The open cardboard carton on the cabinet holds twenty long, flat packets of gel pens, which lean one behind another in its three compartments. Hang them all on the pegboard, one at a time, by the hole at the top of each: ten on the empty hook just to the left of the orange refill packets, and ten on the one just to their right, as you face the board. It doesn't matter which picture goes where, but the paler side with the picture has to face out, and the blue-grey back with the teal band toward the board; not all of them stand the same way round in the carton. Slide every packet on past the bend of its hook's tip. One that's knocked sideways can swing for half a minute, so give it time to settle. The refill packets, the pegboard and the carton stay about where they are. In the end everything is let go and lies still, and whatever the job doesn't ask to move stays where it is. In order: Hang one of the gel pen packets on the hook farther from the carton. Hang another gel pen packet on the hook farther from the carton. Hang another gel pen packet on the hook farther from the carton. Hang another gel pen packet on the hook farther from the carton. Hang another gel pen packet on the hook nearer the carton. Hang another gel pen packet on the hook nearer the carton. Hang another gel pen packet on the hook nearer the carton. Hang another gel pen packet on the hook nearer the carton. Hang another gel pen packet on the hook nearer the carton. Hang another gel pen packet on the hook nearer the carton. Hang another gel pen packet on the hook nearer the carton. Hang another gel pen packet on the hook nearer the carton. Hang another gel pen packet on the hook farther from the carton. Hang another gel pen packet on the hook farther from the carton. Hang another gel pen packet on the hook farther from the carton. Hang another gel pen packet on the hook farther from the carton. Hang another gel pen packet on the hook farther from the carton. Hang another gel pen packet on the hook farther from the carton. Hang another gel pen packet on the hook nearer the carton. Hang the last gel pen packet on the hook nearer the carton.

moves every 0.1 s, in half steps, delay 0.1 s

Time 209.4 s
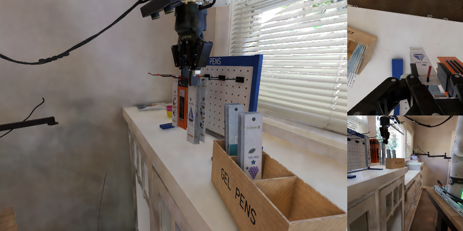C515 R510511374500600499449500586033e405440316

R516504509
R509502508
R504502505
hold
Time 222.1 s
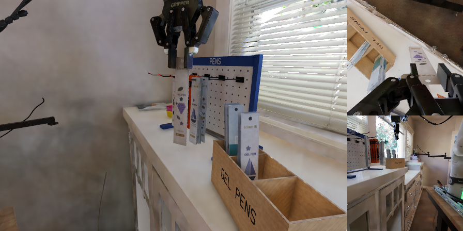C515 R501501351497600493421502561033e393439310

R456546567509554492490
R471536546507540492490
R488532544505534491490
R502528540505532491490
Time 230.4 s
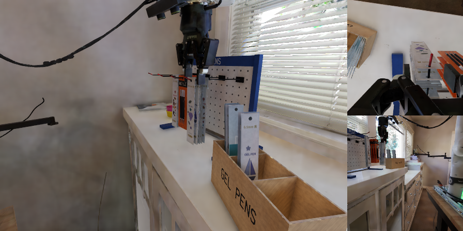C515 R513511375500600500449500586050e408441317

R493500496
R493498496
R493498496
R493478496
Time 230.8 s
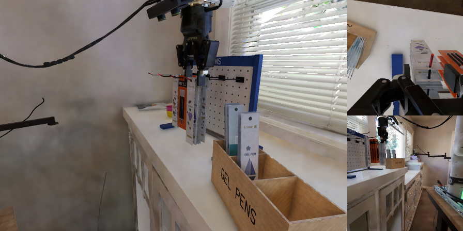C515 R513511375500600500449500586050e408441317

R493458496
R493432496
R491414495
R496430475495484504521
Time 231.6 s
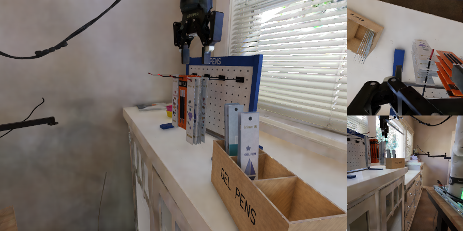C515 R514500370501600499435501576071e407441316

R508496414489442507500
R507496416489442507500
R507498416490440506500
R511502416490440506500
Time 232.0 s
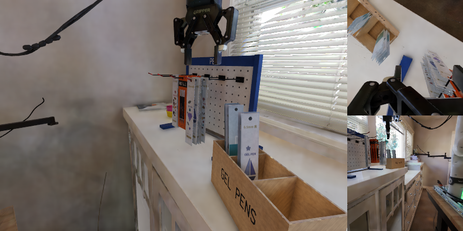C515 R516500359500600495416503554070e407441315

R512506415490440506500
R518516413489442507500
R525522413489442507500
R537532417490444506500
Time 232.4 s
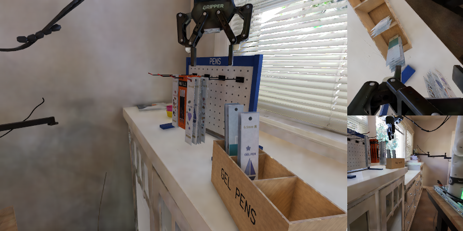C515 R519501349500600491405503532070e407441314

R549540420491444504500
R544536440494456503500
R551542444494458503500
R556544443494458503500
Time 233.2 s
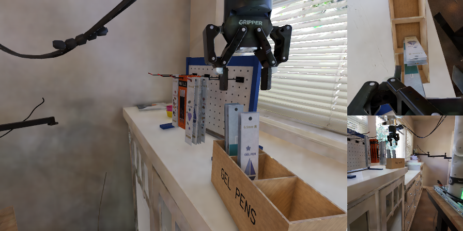C515 R532512332502599485400501490070e414442313

R520544474497486501500
R515538479497490501500
R508532482498492499500
R506528482
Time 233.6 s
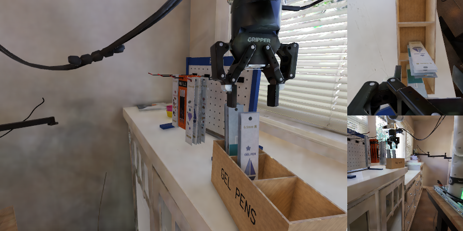C515 R534518330502599485401500486070e415443313

R505526484
R505524484
R506524482
R506524482
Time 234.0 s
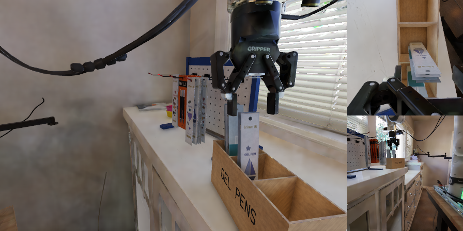C515 R534521330503599485401500485070e415443313

R506520482
R505514484
R504510486
R505508487
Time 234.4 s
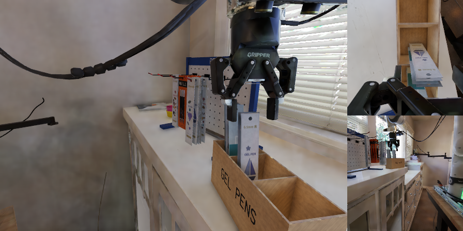C515 R534523330503599485401500485070e416443313

R505506487
R505506487
R504504489
R502504492
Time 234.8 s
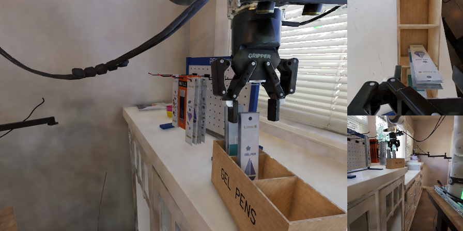C515 R534523329503599485401500484070e416443313

R502502497
hold
hold
hold
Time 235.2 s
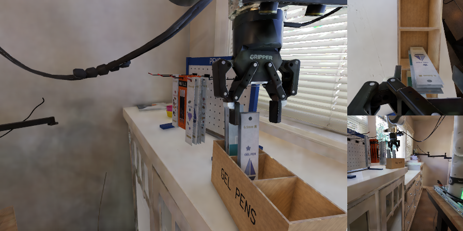C515 R534524328503599484401500484070e416443313

hold
R502500501
R502500501500500500460
R502500501500500500460
R500500500500500500460
R500498500500500500461
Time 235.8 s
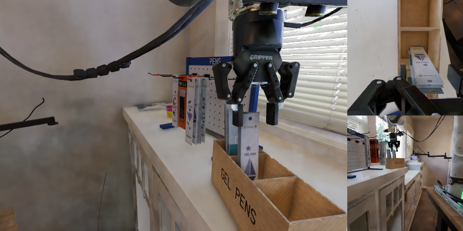C515 R534524328503599484401500484050e416443313

R500498500500500500470
R500498500500500500479
R500498500500500500486
R500498500500500500487
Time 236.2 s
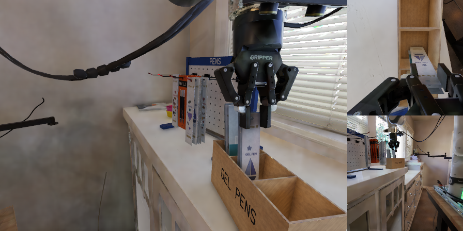C515 R535524328503599484401501484033e416443313

R500498500500500500487
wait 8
R501486498
R500472496
R498426499
R494386503
R491400504
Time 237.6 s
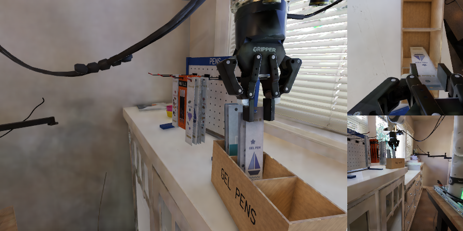C515 R536517328504599484401502484033e415443313

R490432506
R489472507
R489498507499500506490
R492506507
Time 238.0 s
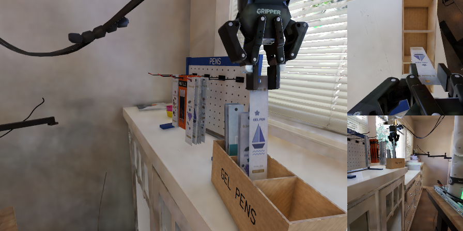C515 R535508328504599484401501484033e415443313

R496504507
R500502504
hold
hold
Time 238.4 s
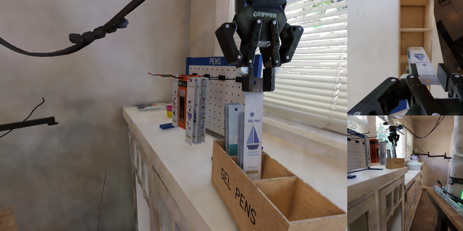C515 R534508328503599484401500483033e415443313

hold
hold
R500454504
R499410509
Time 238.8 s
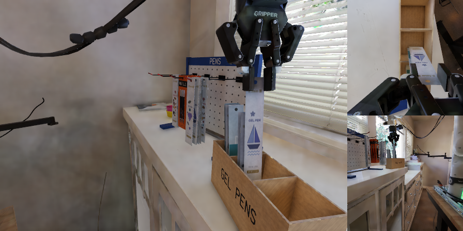C515 R534508328502599484401500483033e415443313

R474402506502512497490
R451414501503522495490
R443444499503524495490
R423468497503532495490
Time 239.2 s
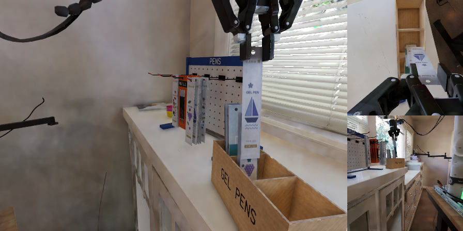C515 R530494329503599483400501490033e413442313

R408484500503538495490
R415498499503534495490
R415512515505538496490
R416524532507544495490
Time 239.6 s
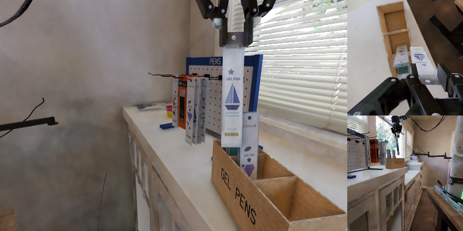C515 R521491329502599483400503507033e406440311

R419536552510550494490
R423542564512552495490
R429544570513554494490
R436546571511554493490
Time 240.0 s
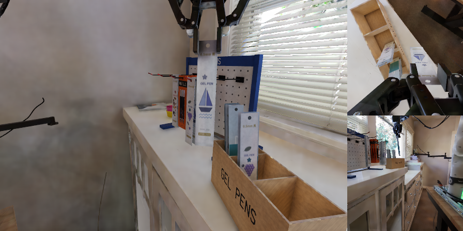C515 R512495337498599486405503532033e400439311

R439546569512554491490
R441546570512556491490
R439546569512556491490
R439546569512556491490
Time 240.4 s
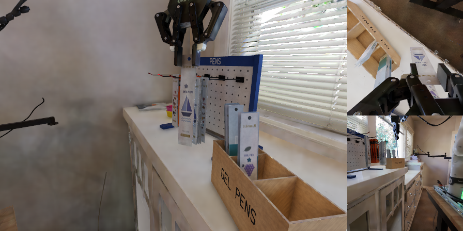C515 R504500348497599490417503556033e395439311

R444546569512556491490
R447544571512556491490
R460534549511542493490
R478530545509536492490
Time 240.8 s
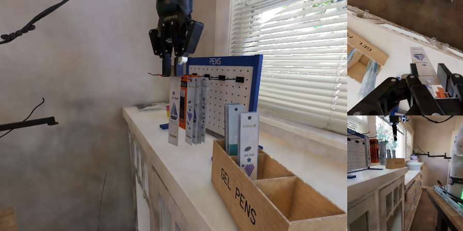C515 R498505359497600494433502575033e392439311

R492526542509532492490
R500526544508530493490
R499522534507524495490
R509518528506516497490
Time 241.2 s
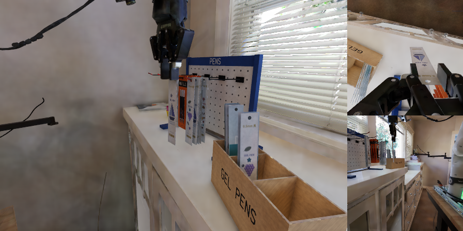C515 R497507364499600497444502583033e391439311

R516516523506512497490
R520514521506508497490
R522510522505506499490
R522508522505506499490
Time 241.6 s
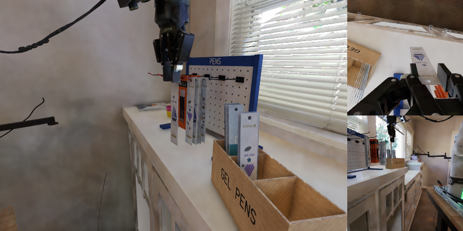C515 R499508366499600497446502584033e393439312

R524506523505506499490
R522506522505506499490
R521504519504506498490
R516504516504504498490
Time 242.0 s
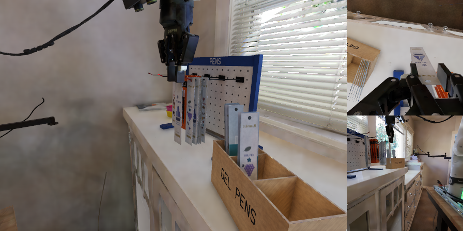C515 R501508367499600498447501585033e395439313

R511504513504504498490
R507504508
R505504507
R505504507
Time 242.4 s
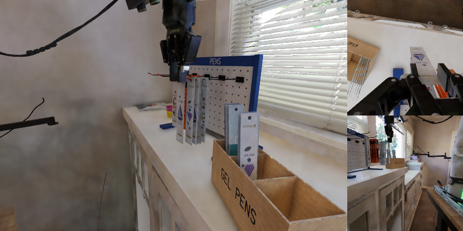C515 R502508368499600498447501585033e397439313

R505504507
R503506506
R501506505
R498506503
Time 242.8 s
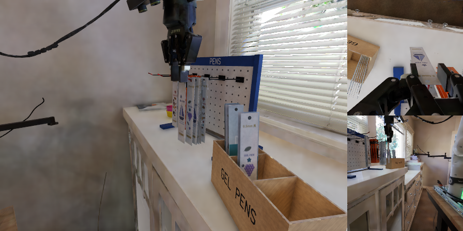C515 R503508369500600499448501586033e397439313

R497504501
R496504500
R497502498
R497502498
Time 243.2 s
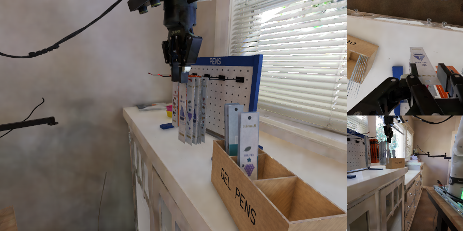C515 R503509370500600500449500586033e397439314

R497500498
R497498498
R497498498
R497498498
R497498498
R497498498
hold
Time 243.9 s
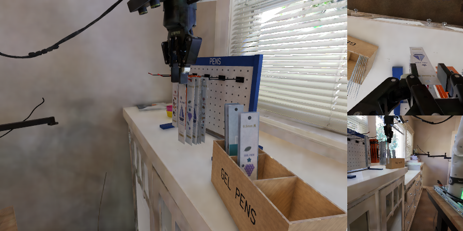C515 R503509369500600500449500586033e397439313

hold
hold
hold
R507500504
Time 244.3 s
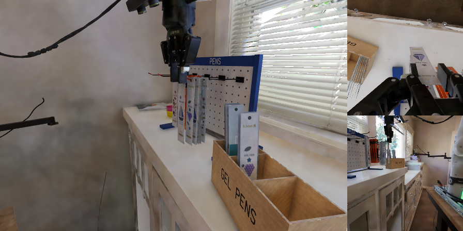C515 R503509369500600500449500586033e396439313

R512500507
R516500509
R517500510
R516500509
R516500509
R516500509
R516500509
R514500508
R514500508
R514500508
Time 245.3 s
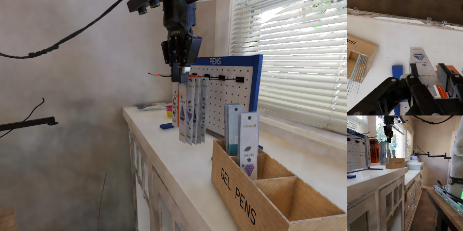C515 R504509370501600500449500586033e397439314

R510498506
R506498501
hold
R498496496
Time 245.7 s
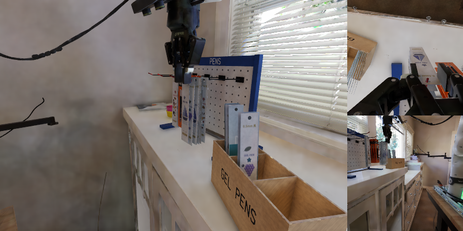C515 R506510371500600501449500586033e399440314

R496494495
R496494495
R496494495
R498496496
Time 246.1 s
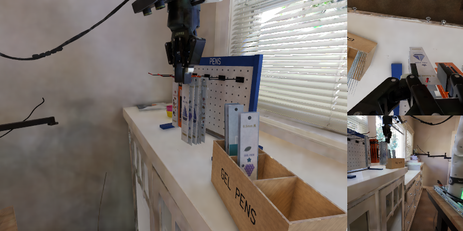C515 R505509371499600500449500586033e400440314

R498496496
R499496497
R499496497
R499496497
R499496497
R499496497
R499496497
R499496497
R499498497
R506502501
R513506505
R518510508
R525514512
R532514516
R537514519
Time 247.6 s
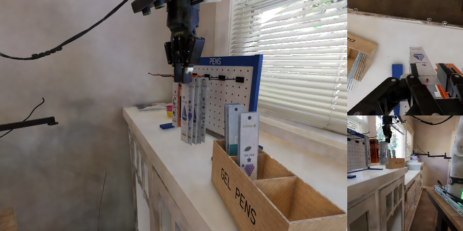C515 R505509371500600499449501586033e400440314

R540514523
R542514524
R542512527
R542510527
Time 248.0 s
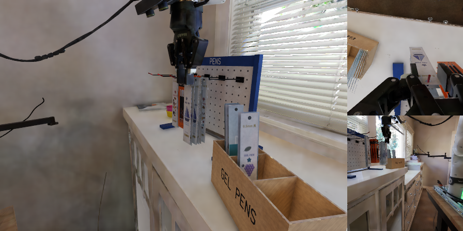C515 R507510372499600498449501586033e402440315

R539508525
R534506522
R532506521
R532506521
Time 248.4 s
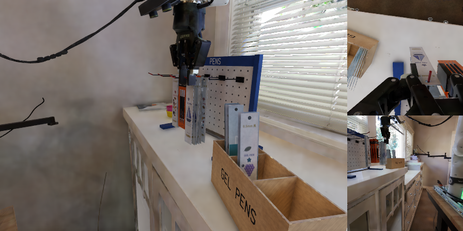C515 R508511372499600498449501586033e404440316

R532506521
R532506521
R532506521
R532506521
R532506521
R532506521504500498517
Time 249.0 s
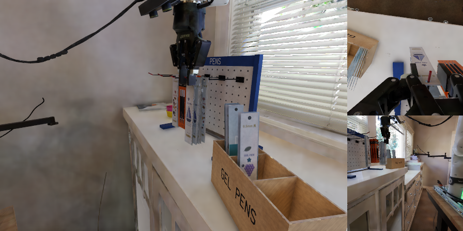C515 R508511372499600498449501586033e404440316

R532506521504500498517
R532506521504500498517
R527512518504500498509
R515522513
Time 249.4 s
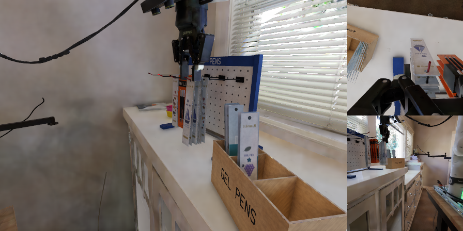C515 R511508374501600500449501586050e405441316

R506524506
R499516502
R496506500
R495498497
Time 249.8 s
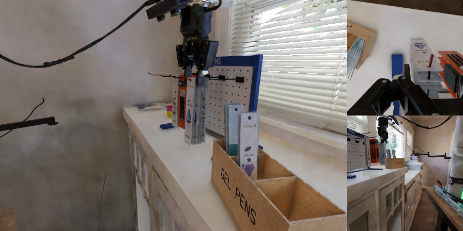C515 R513512375500600500449500586050e408441317

R493496496
R493496496
R493476496
R493456496
